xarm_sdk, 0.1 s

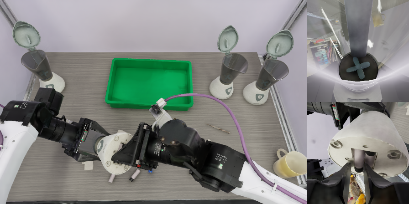R 153 86 307, 31 85 -42, 8 -46 -88, 21. L 202 143 243, -5 -72 -70, 90 -33 28, 61. Camera -3 7 850, 50 -1 -86, -1 -100 1
right.set_servo_cartesian([153.3, 85.9, 307.1, -115.4, -11.9, -14.2])
right.set_gripper_position(202)
left.set_servo_cartesian([202.4, 143.0, 243.1, 158.0, 41.3, 54.8])
left.set_gripper_position(580)

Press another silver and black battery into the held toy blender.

right.set_servo_cartesian([152.6, 81.1, 308.7, -117.0, -11.5, -14.9])
right.set_gripper_position(279)
left.set_servo_cartesian([202.1, 142.0, 244.0, 158.1, 42.1, 55.1])
left.set_gripper_position(197)
